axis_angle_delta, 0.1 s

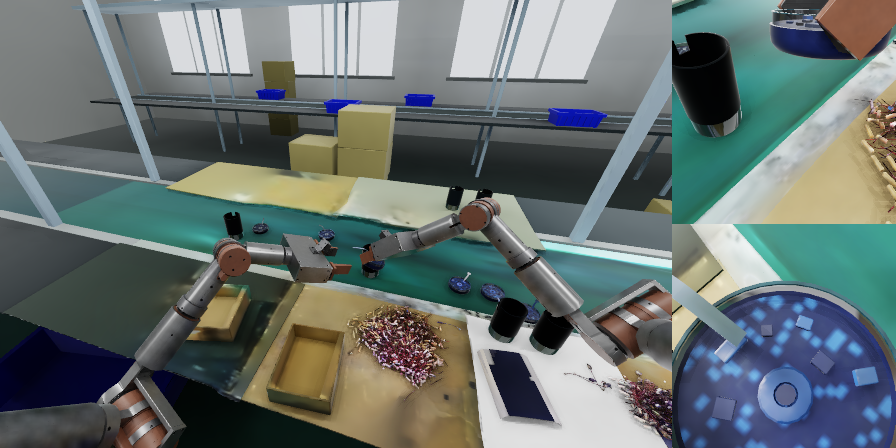R 737 -105 149, 41 61 -68, 58 -74 -33, 66. L 717 -7 153, 38 -84 -39, -91 -42 0, 72. Base. Camera 146 0 618, 85 0 -52, 0 -100 0

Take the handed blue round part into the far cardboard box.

right position: 0.0 0.0 0.0; rotation: 0.41 0.73 0.54 0.1; gripper: 6.4
left position: -0.6 -2.5 0.1; rotation: -0.95 -0.31 0.08 3.1
base: 0.0 0.0 0.0
